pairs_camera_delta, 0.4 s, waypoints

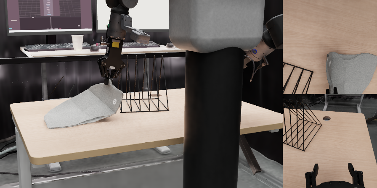R 260 -66 1225, -42 40 81, 86 -10 50, 70. L -103 -39 1221, -18 97 15, -81 -6 -59, 9. Camera 320, 0 -98 -20

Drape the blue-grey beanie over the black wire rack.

L: position x=-41 y=-29 z=+30 rotation rx=+0.3 ry=+4.7 rz=+4.5 grip=-9
